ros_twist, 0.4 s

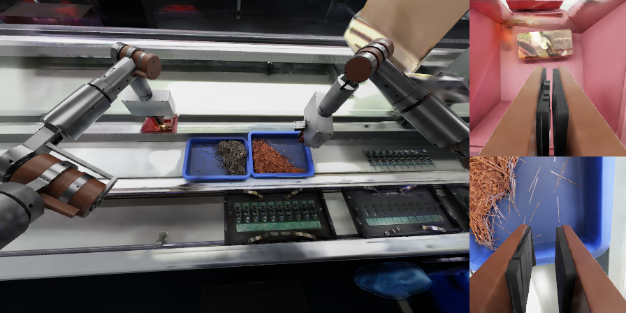R 577 -150 113, 14 2 -99, 97 -19 13, 13. L 704 371 66, 18 0 -98, 0 -100 0, 3. Camera 196 132 597, 53 -7 -84, -5 -100 5

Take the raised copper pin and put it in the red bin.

right_twist: {linear: {x: 0.034, y: -0.028, z: -0.081}, angular: {x: -0.04, y: -0.09, z: 0.15}}
right_gripper: {position: 0.014}
left_twist: {linear: {x: 0.003, y: 0.007, z: -0.115}, angular: {x: 0.00, y: 0.00, z: 0.00}}
left_gripper: {position: 0.000}
